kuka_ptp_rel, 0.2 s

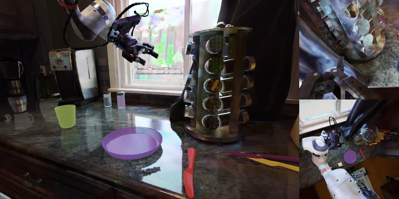R joints -12 19 24 -107 -61 92 -27, 576 -120 262, -9 -85 -52, -89 31 -33, 75. Camera -36 -393 252, 88 41 -23, 42 -91 -3

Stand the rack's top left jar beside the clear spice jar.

PTP_REL {A1 -0.21, A2 -3.21, A3 -1.01, A4 -5.66, A5 -5.69, A6 1.93, A7 -3.01}
GRIP(73.9)
